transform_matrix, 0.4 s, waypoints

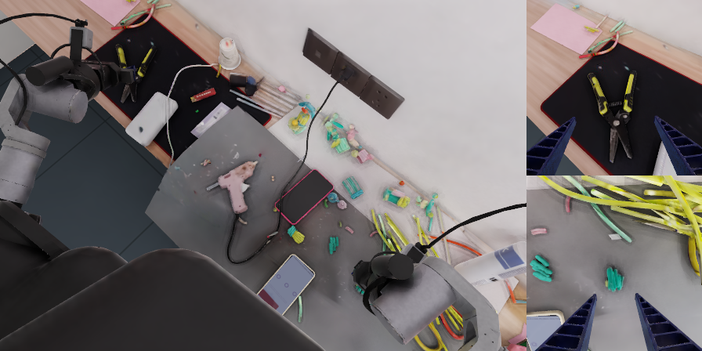R 294 -215 59, 13 -2 -99, -16 -99 0, 51. L 370 630 95, 68 40 -62, 50 -86 0, 103. Camera 158 -19 847, 25 18 -95, 59 -81 0
right matrix: 0.979 -0.157 0.133 0.294 -0.155 -0.988 -0.022 -0.215 0.135 0.001 -0.991 0.059; gripper: 0.051
left matrix: 0.534 0.504 0.679 0.370 0.311 -0.864 0.397 0.630 0.787 -0.001 -0.618 0.095; gripper: 0.103

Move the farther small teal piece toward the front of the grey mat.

right matrix: 0.982 -0.068 0.174 0.303 -0.069 -0.998 -0.001 -0.200 0.174 -0.011 -0.985 0.063; gripper: 0.052
left matrix: 0.535 0.503 0.679 0.370 0.311 -0.864 0.396 0.630 0.785 -0.001 -0.619 0.095
